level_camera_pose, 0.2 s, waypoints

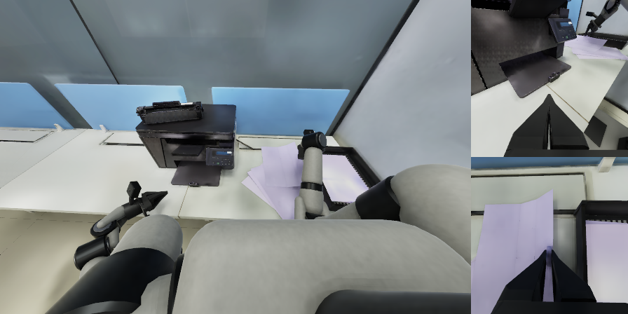R 349 494 500, 1 82 57, 100 3 -6, 8. L -291 496 275, 67 26 69, 72 -1 -69, 0. Base. Camera 564, 0 71 70, 100 0 0
R587624375501582557600503494008 L427624319567526569572499431000 B500500500

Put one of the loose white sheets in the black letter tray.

R590613370505581558600499494000 L427624319567526570572500431000
